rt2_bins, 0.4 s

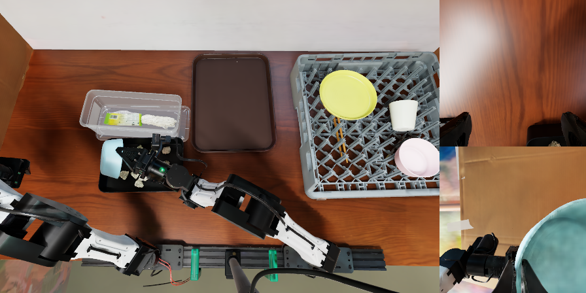R 278 317 181, 39 88 27, 1 29 -96, 4. L 183 572 183, 0 12 -99, 100 -8 -1, 65. Camera 38 35 903, 34 1 -94, 1 -100 -1

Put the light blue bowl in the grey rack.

0 128 127 128 131 129 128 255 128 128 128 128 128 128 72
